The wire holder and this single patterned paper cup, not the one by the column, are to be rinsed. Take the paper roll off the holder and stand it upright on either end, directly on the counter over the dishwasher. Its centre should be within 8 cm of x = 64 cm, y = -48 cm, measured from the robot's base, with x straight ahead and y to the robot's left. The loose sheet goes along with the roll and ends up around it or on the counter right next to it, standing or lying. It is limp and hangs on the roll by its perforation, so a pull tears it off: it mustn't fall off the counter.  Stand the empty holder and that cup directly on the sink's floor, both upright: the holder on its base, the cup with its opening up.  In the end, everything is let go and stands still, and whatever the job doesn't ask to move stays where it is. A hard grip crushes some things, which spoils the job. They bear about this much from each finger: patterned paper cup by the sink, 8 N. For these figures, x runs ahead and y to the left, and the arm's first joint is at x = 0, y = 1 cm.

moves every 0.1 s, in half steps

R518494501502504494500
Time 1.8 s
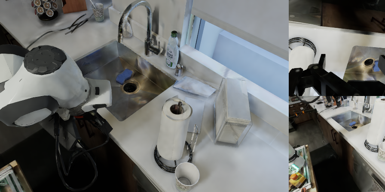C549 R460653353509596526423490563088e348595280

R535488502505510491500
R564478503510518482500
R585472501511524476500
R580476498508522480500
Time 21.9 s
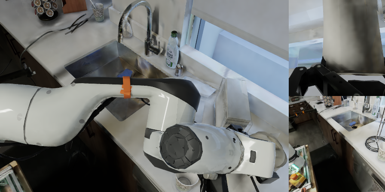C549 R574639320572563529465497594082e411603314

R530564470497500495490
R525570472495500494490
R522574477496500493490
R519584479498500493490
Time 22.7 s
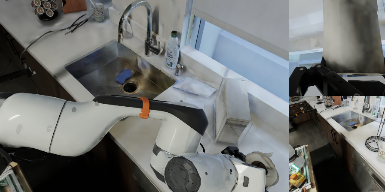C549 R577661318572563529465498594082e417608315

R509544484
R508538481
R508530481495502494490
R507526483495502494490
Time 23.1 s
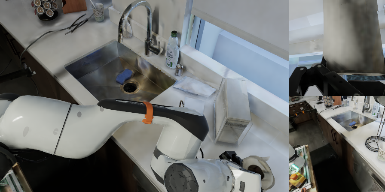C549 R577667317572563529465498594081e418609315

R509518484497500495490
R509518484
R510518482
R508520481
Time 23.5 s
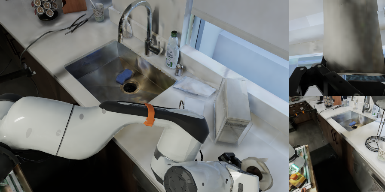C549 R577669318572563529464498593081e419609315

R508520481
R507516483495502496490
R509510484495502494490
R509506484497502495490
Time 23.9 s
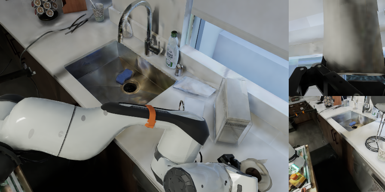C549 R577671318572562529464498593081e419609315

R507504483
R508504481
R508504481
R507504485
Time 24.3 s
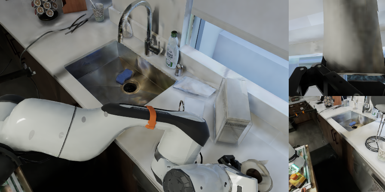C549 R578671316573562528465499594081e419610315

R505504489
R504504495
R502504499
R502504499
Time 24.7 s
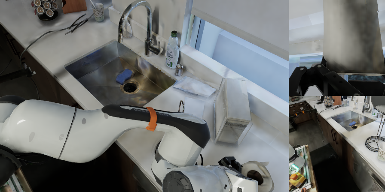C549 R578671316574561528465499594081e420610314

R502504501
R502504499
R502504499
R502504499
R502504499
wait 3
R501504498499500502514
R501504498499500502508
R499504498499500502508
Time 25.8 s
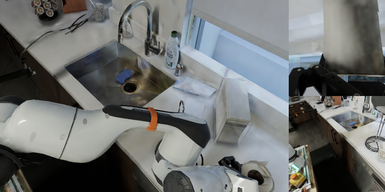C549 R579672315574561528465500594087e420610314

hold
R499492502
R499486504
R499486504
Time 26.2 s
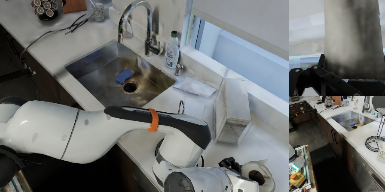C549 R579672315574562528465500594089e421610314

R497490503
R494494505
R494498505
R493498504
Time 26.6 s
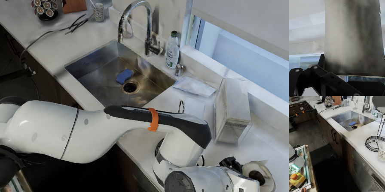C549 R579672315574561527465501594089e421610314

R493500504
R493500504
R493498504
R493498504
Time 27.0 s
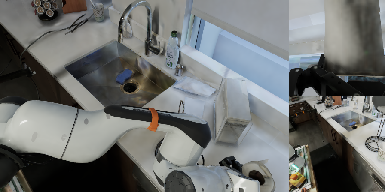C549 R579671315574562527465500594089e421610314

R493500502
R493500502
R494502500
R494502500
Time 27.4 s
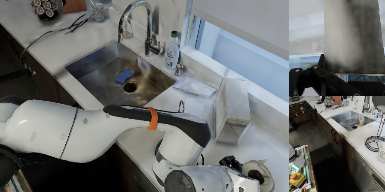C549 R579671316574562528465499594089e420610314

R496502499
hold
hold
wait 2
R485486495
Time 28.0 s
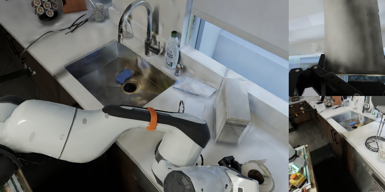C549 R578671315573562528465499594089e419609314

R468470488
R445448483
R426430481
R410420506501502502500
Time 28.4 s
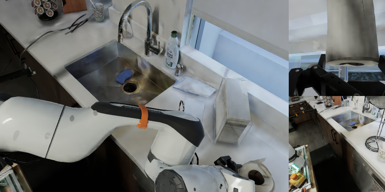C549 R573665313574562527465501594089e413605313

R398418531500504506500
R403430556499506510500
R412440567499506510500
R423450566500508508500
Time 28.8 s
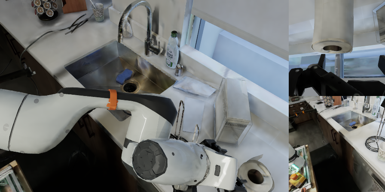C549 R559654320570567525467500594089e400597311

R449466543501506504500
R454466540501508504500
R456460541499508504500
R451450552498508506500
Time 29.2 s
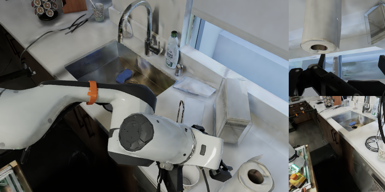C549 R551650326568570522470500595089e393594309

R461456545
R456456547501506502500
R454456549501506504500
R446452559500506506500
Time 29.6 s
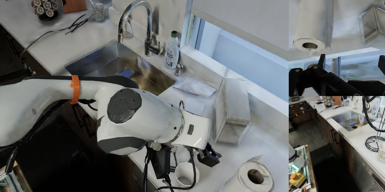C549 R544645333566573518473500596089e387592306

R459458550
R456460555501504504500
R451466558500506506500
R443466568498506508500
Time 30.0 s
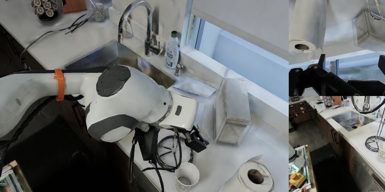C549 R537642341563576516475500597089e382591304

R458470556501504504500
R457474558501504504500
R453480559500506506500
R443482568498508508500
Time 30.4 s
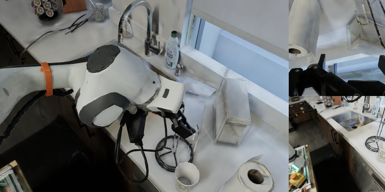C549 R529640348560579514478500598089e378590302

R459482559499506504500
R460482557501504504500
R464484550501504504500
R464486550501504504500
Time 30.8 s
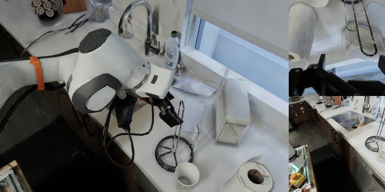C549 R521640356557582511481500598089e375590302

R468484549501504504500
R474484544
R486484533
R489484528500502500500
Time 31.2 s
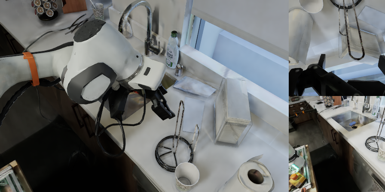C549 R517640360555583510482500598089e374590302

R492486527
R492486527500502500500
R491484529
R491484529500502500500
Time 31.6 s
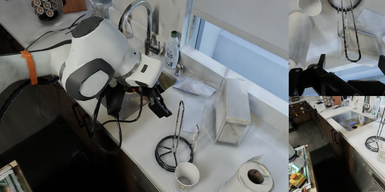C549 R515640362554584509483500599089e374590302

R491484529
R494484527
R499484523
R502484520
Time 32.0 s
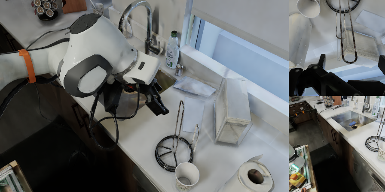C549 R513640364553584508484501599089e373590302

R505484516
R505484516
R505484516
R505484516
R506484514
R507488511
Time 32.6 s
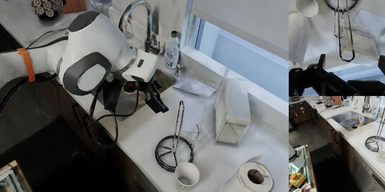C549 R513638365554584509483500599089e373590302

R508492507
R508498502
R506502500
R506504500
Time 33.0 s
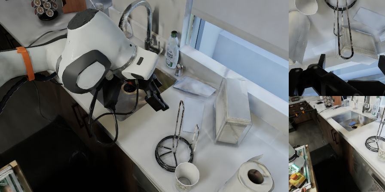C549 R513637366554583509483500599089e373590302

R506504502
R506504502
R504502499
hold
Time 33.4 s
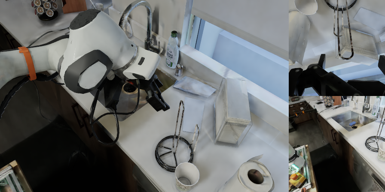C549 R514638366554584509483500599089e374590303

hold
hold
hold
hold
hold
